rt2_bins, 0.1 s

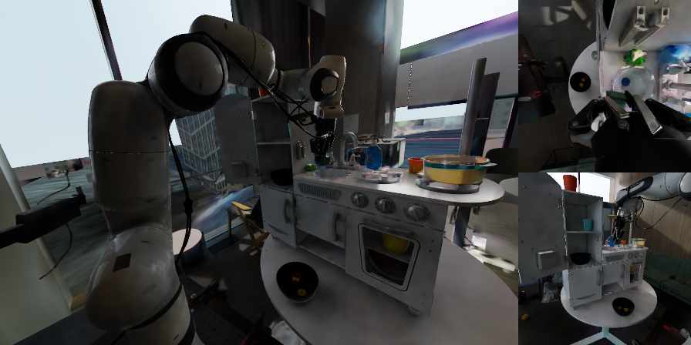R 627 -130 539, 13 19 -97, 97 -23 9, 39. Camera -75 -370 681, 75 61 -24, 60 -79 -11

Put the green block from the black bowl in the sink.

0 136 125 122 130 129 127 254
